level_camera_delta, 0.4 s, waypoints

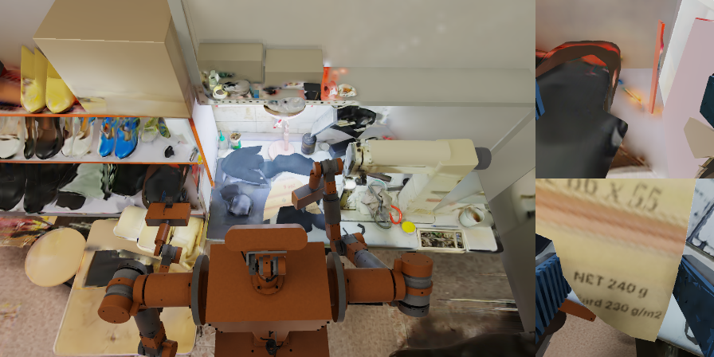R 155 1213 563, 2 100 0, 89 -2 45, 59. L -410 1228 624, -1 35 94, 100 2 0, 88. Camera 1323, -1 87 49, 100 1 0

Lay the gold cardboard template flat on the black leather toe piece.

R558560466500498499493 L502502500
